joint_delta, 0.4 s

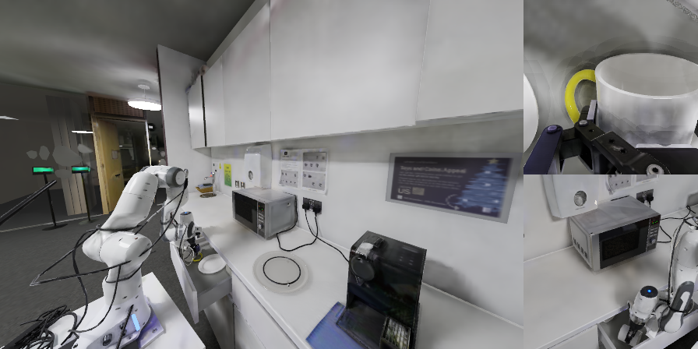R joints 24 29 6 -141 -24 180 35, 400 289 -162, 11 12 -99, -31 95 8, 82. Camera -68 -763 562, 76 63 -14, 64 -77 -1

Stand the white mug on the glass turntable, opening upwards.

R452434556469513460492460
